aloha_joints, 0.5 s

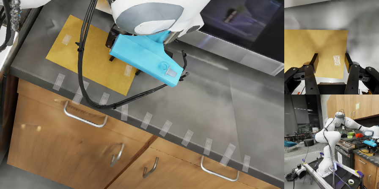R joints 33 52 -71 -122 68 118 -49, 461 -291 162, 3 9 -100, -47 -88 -9, 60. Camera 3 2 1008, 39 -33 -86, -13 -95 30
[0.582, 0.900, -1.244, -2.128, 1.181, 2.060, -0.858, 0.68]

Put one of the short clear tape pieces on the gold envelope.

[0.587, 0.892, -1.243, -2.135, 1.186, 2.066, -0.863, 0.68]
